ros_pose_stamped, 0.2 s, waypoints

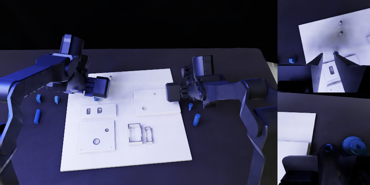R 481 -185 24, 69 9 -72, 13 -99 0, 13. L 438 165 76, 48 -10 -87, -19 -98 1, 25. Camera -120 -2 713, 65 -1 -76, -1 -100 0
right_pose: {position: {x: 0.4809, y: -0.1854, z: 0.0240}, orientation: {x: -0.926, y: -0.059, z: -0.373, w: 0.024}}
right_gripper: {position: 0.0125}
left_pose: {position: {x: 0.4378, y: 0.1655, z: 0.0756}, orientation: {x: 0.963, y: -0.094, z: 0.251, w: 0.028}}
left_gripper: {position: 0.0247}

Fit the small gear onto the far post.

right_pose: {position: {x: 0.4804, y: -0.1854, z: 0.0310}, orientation: {x: -0.925, y: -0.059, z: -0.373, w: 0.024}}
right_gripper: {position: 0.0078}
left_pose: {position: {x: 0.4402, y: 0.2248, z: 0.0764}, orientation: {x: 0.967, y: -0.036, z: 0.253, w: 0.011}}
left_gripper: {position: 0.0246}
